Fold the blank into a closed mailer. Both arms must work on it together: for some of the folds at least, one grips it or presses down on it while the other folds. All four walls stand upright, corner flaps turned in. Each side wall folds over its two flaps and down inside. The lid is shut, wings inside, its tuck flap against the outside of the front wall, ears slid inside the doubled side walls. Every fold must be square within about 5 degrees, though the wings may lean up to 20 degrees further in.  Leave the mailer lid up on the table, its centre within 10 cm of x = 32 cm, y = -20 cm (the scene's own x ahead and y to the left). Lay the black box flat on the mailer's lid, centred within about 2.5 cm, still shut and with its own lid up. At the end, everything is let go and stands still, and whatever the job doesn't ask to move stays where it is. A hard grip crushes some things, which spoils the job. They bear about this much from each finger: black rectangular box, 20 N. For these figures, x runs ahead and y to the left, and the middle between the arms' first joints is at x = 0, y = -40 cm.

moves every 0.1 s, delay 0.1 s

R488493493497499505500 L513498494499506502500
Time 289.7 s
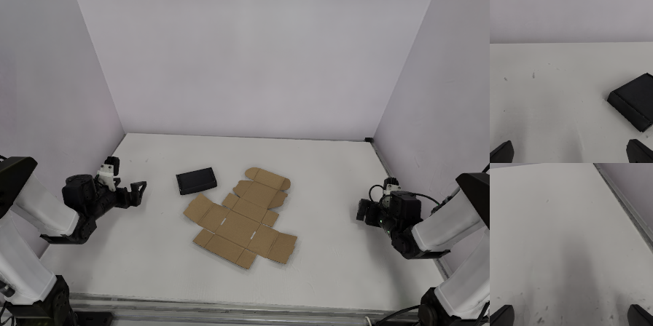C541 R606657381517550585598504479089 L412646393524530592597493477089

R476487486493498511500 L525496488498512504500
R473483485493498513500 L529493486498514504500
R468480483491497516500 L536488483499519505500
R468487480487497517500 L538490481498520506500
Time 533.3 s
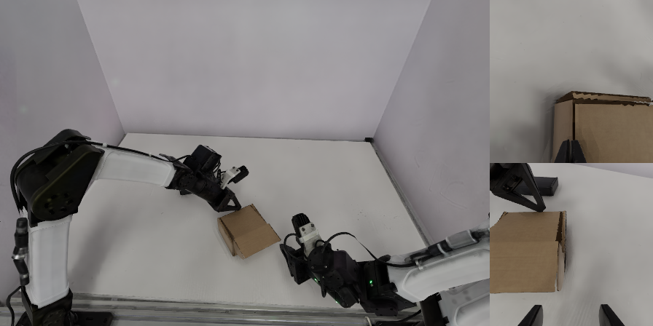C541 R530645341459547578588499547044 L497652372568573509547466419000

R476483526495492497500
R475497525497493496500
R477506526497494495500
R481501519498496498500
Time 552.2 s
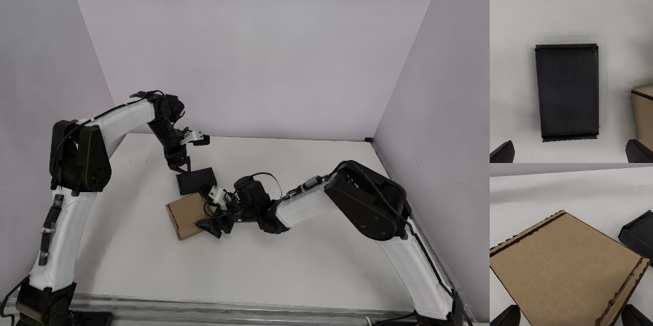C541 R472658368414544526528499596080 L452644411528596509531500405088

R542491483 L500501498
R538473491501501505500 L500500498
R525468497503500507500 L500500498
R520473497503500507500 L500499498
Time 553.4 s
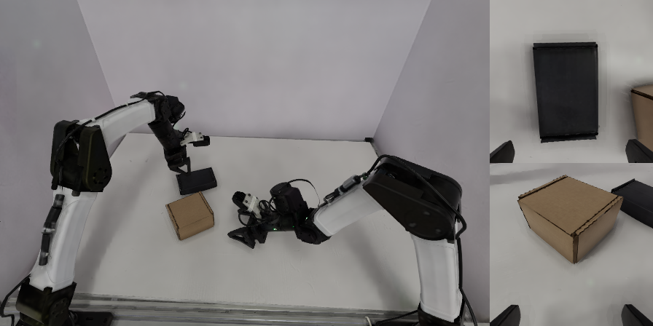C541 R494655361415546526530502595080 L452645410528596508531499405088

R509490495
R507491496
R505492497
R502493497
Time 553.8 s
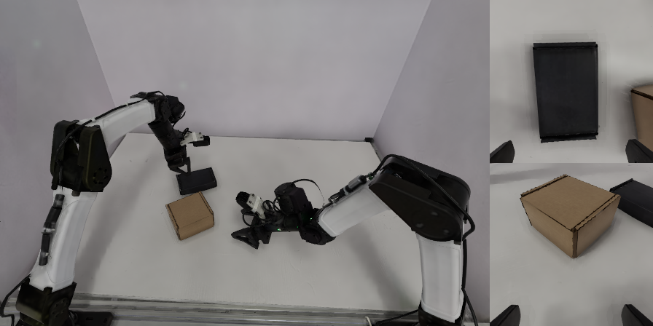C541 R496654360415546526530501595080 L452645410528596508531499405088

R501494497
R501494497
R501494497
R501494497
R500495498
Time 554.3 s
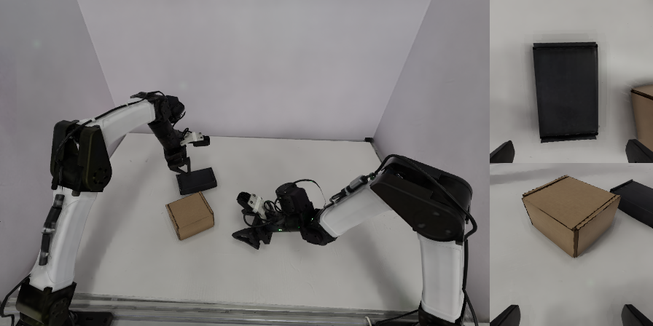C541 R497653359415545526529501596080 L452645410528596508531499405088

R500497499
hold
hold
hold
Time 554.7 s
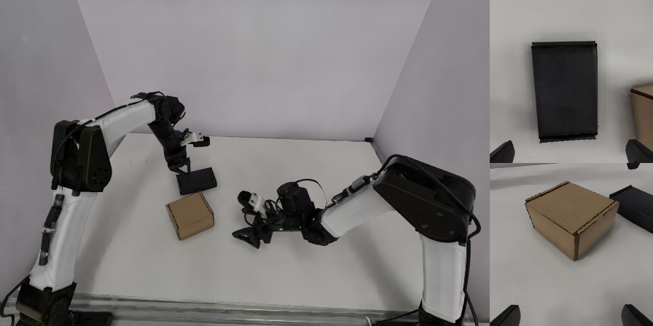C541 R497652359414544526529500596080 L451645410528596507531498405088

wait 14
L504509502500499500500
L506517504
L508523506501498500500
L508519507
L509520508
L509519509501497500500
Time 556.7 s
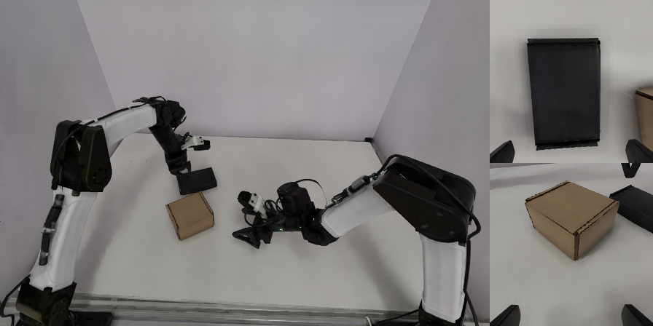C541 R497652359414544526529500596080 L452649410528596508532499405088

L509521508
L509524506
L509528504
L509530503
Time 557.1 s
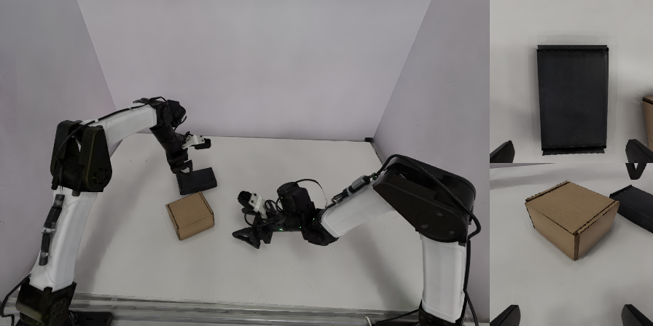C541 R497652359414544526529500596080 L453649412529595511533501406088

L509531502498498501500
L508530502498498501500
L508526502498498501500
L507521503
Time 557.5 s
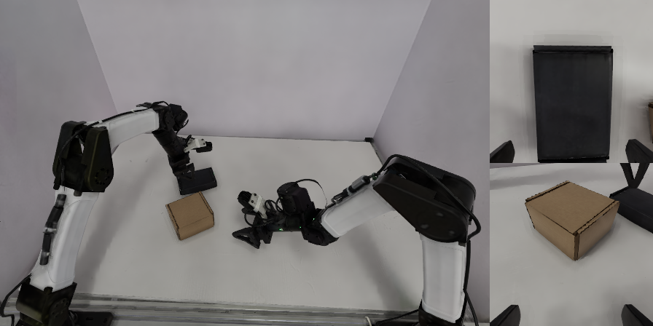C541 R497652359414544526529500596080 L453653413529595510534500406088

L507519502
L506519501
L506519501
L506520501
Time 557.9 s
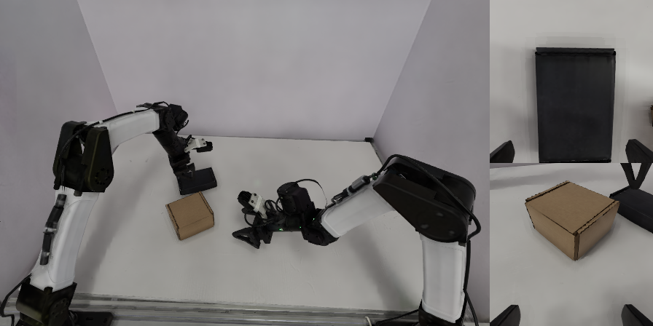C541 R497652359414544526529500596080 L454653413529595511534501406088

L505518500
L503510501
L501500502
L500496503
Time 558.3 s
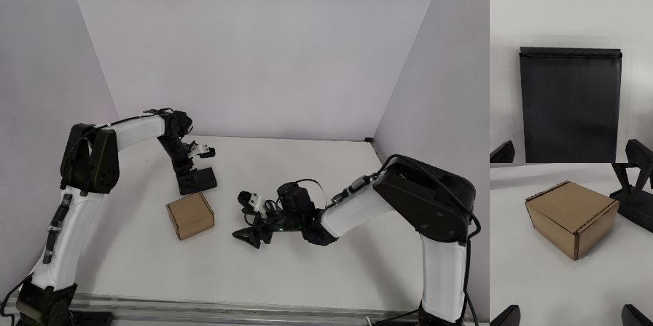C541 R497652359414544526529500596080 L455659412527596508535498406088

L500496502
L500496502
L500496501
L500496501
L500496501
L500496501
L500496501
L500496501
L500496501
L500496501
L500496501
L500497501
L500498500
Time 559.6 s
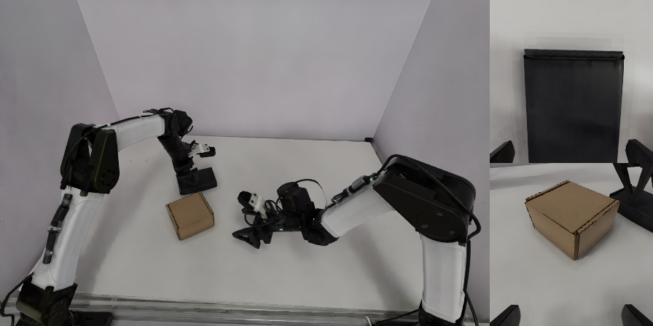C541 R497652359414544526529500596080 L455658413527596509535499406088

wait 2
L502503498
L504506498
L505512499
L506516500
L506519499
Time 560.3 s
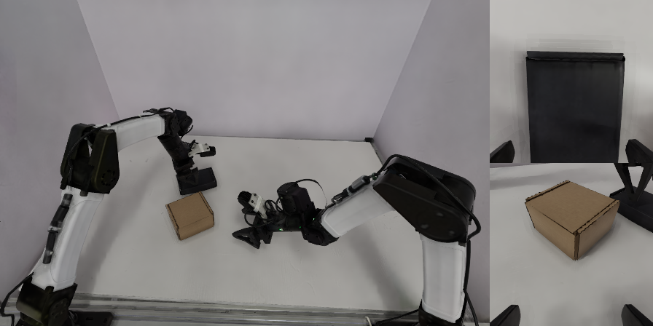C541 R497652359414544526529500596080 L456658414528595510535500406088

L504520498
L503523496
L502526496497500501500
L502529495496500502500
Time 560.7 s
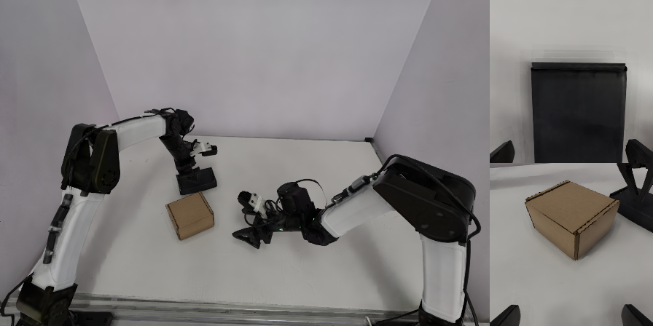C541 R497652359414544526529500596080 L457658415529595513534502406088

L503531495496500502500
L503532494495500502500
L501530494496500502500
L500526494496500502500
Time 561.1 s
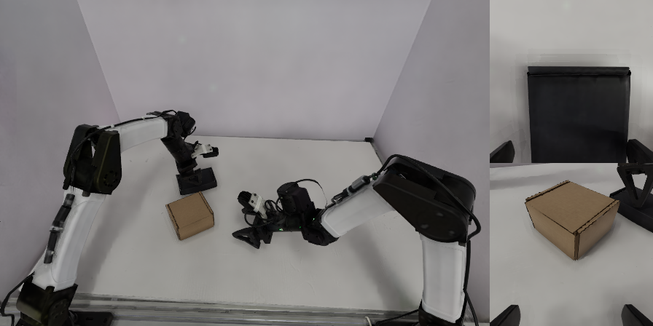C541 R497652359414544526529500596080 L458661415529595512534502406088

L500523495497499501500
L499523495496499501500
L499523495496499501500
L500523495496499502500
L500522495497499501500
L500522495497500501500
L497514494497500501500
L495506494497500502500
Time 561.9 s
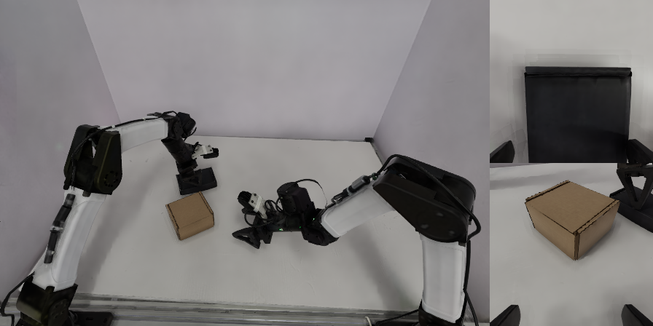C541 R497652359414544526529500596080 L458661415529595512534502406088

L493498493497500502500
L490491492497500502500
L491491492497500502500
L492491492497500502500
L493492492497500502500
L493491492497500502500
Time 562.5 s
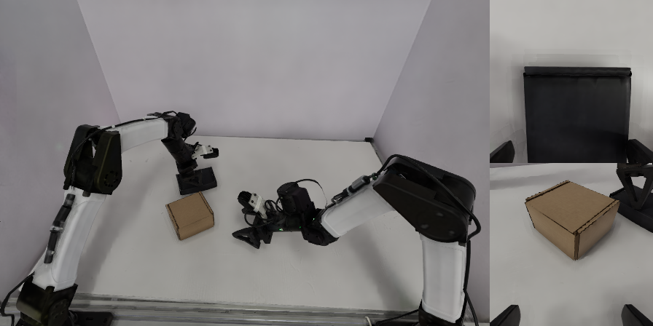C541 R497652359414544526529500596080 L458661415529595512534501406088

L493491493497500502500
L493491493497500502500
L494491495
L497489502
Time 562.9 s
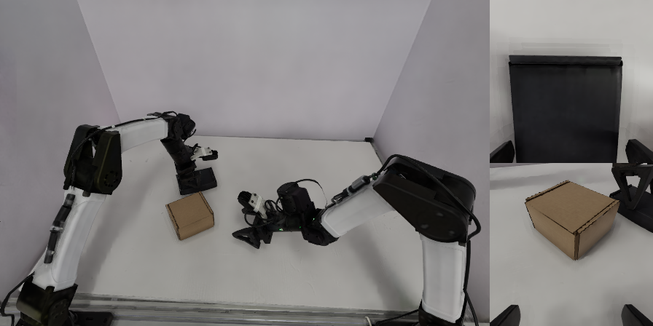C541 R497652359414544526529500596080 L456661411526596506534497406088

L499489505503500499500
L500491506504500498500
L500493505503500498500
L500493505503500498500
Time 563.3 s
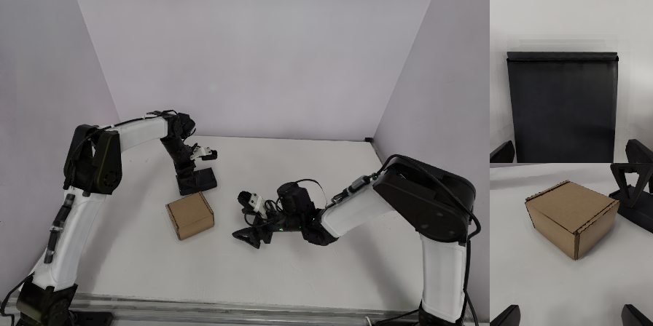C541 R497652359414544526529500596080 L456660411526596507534497406088

L500496504
L501499503
L502501501
L502503499
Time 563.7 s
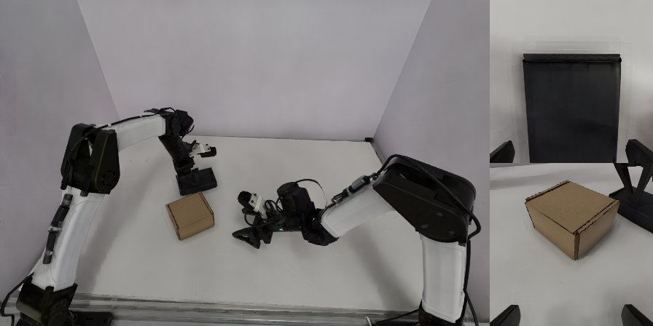C541 R497652359414544526529500596080 L456658413527596510534500406088

L501503498
L501503497
L500503497
L501503497
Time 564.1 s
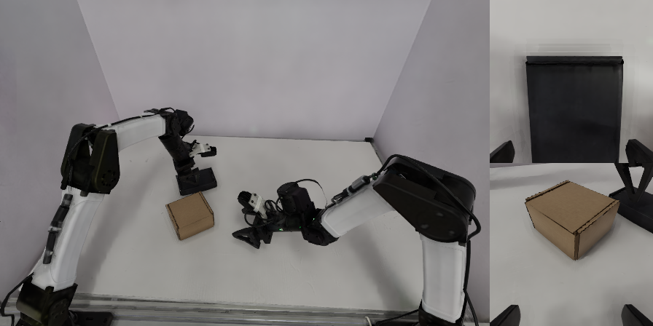C541 R497652359414544526529500596080 L456658413527596510534500406088

L501502498
L501501499
hold
hold
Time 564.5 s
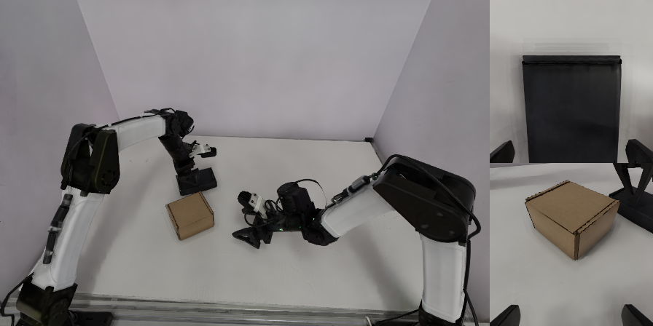C541 R497652359414544526529500596080 L456658413528596509534499406088

L500502497
L500503496500499501500
L500503496
hold
L502498502
L503500503
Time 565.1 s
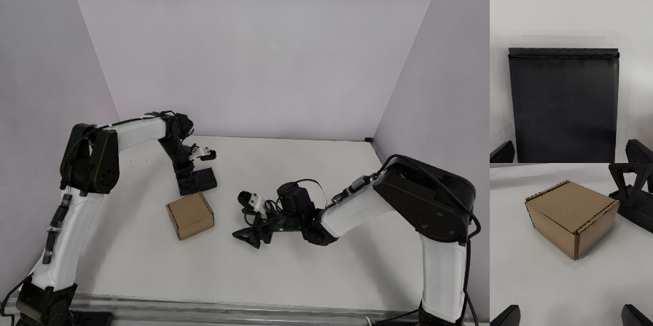C541 R497652359414544526529500596080 L456660411527596508534498406088

L503502502
L504505502
L504507502
L505508501
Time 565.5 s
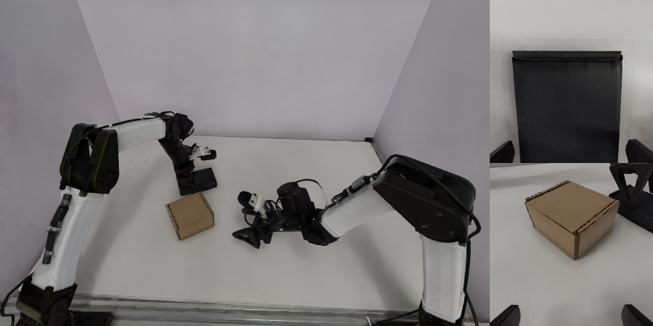C541 R497652359414544526529500596080 L456661412528596509534499406088

L504508501
L504508499
L503507499
L503508499
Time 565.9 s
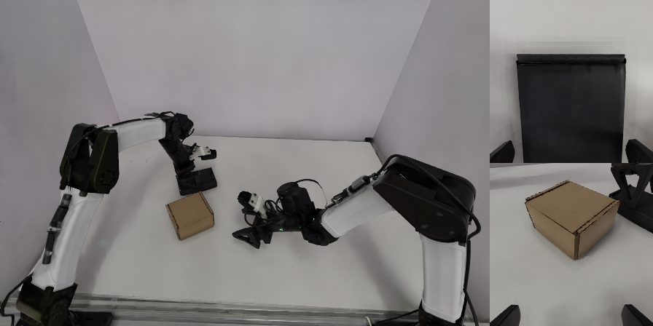C541 R497652359414544526529500596080 L456661412528595510534500406088

L502507499
L502507499
L502507499
L501507499
L501507499
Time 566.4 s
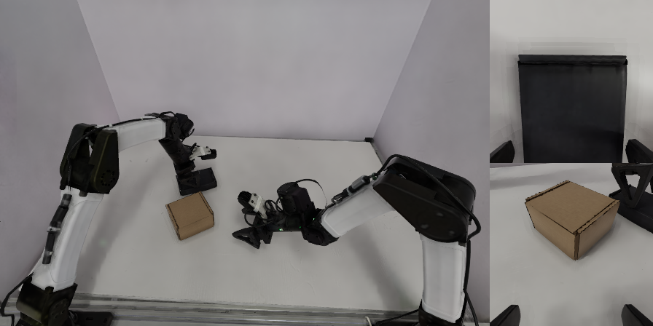C541 R497652359414544526529500596080 L456661413528595510535500406088

L500507499
L499507499
L499507499
L499506499
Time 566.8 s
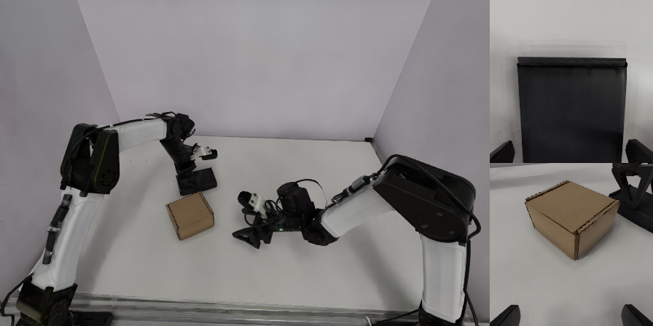C541 R497652359414544526529500596080 L457661413527596511535500406088

L499506499
L500504499
hold
hold
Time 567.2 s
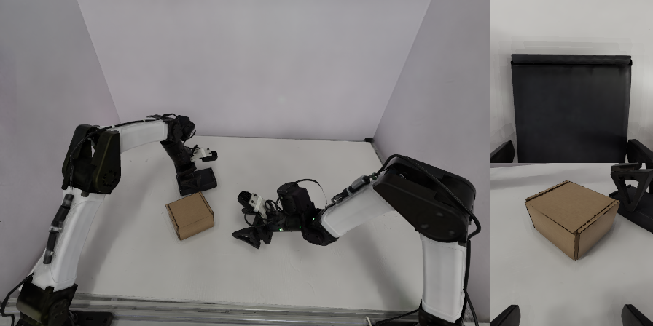C541 R497652359414544526529500596080 L457663412527596510535500406088

hold
L501502500
L502505501
L502506501
L503509501
L503510501
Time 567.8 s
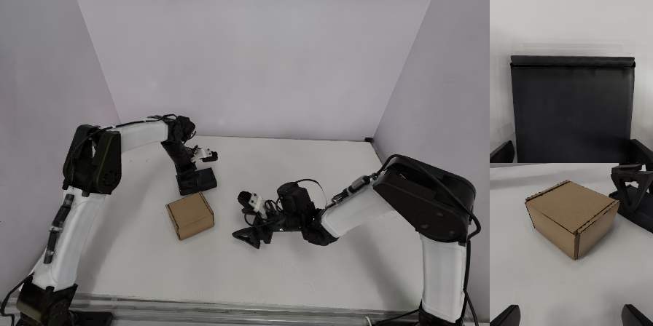C541 R497652359414544526529500596080 L457664413527596510535500406088

L503509501
L502506501
L501503501
hold
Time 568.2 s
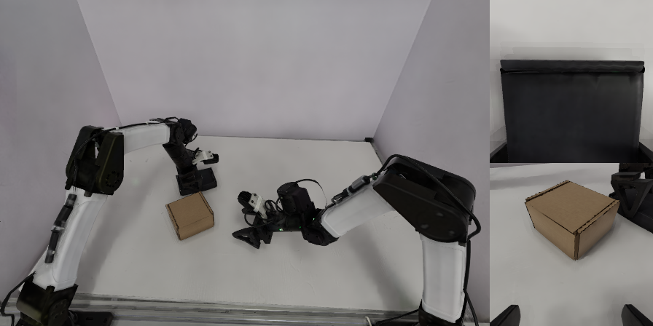C541 R497652359414544526529500596080 L457666413527596510535500406088

hold
hold
L501501500500500500495
L501500500500500500495
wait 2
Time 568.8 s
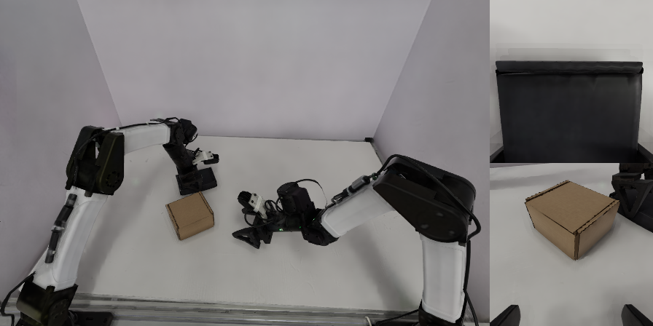C541 R497652359414544526529500596080 L458666413527596510535500406084

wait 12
L500500500500500499495
L500500500500500499495
L500500500
hold
